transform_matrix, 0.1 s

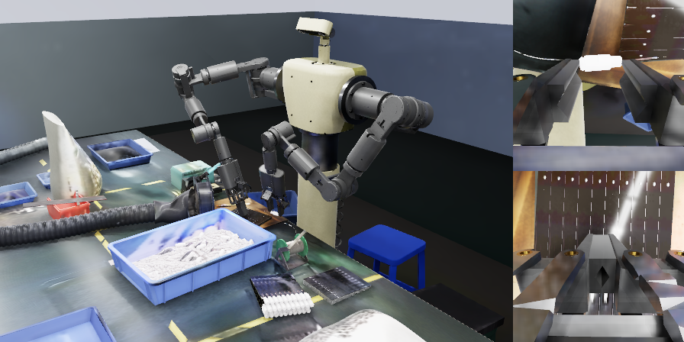R 253 -146 32, -13 36 -92, 94 35 1, 0. L 168 -46 56, -28 -24 -93, 34 -93 14, 35. Camera 1243 1419 878, -52 -78 -34, -83 56 0
right matrix: -0.322 0.938 -0.128 0.253 0.865 0.347 0.364 -0.146 0.386 0.006 -0.923 0.032; gripper: 0.000
left matrix: 0.898 0.337 -0.285 0.168 0.274 -0.932 -0.239 -0.046 -0.345 0.136 -0.928 0.056; gripper: 0.035

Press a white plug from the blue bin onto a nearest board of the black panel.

right matrix: -0.322 0.938 -0.127 0.253 0.865 0.346 0.364 -0.146 0.386 0.007 -0.923 0.032
left matrix: 0.896 0.347 -0.277 0.166 0.286 -0.928 -0.238 -0.047 -0.340 0.134 -0.931 0.048; gripper: 0.030
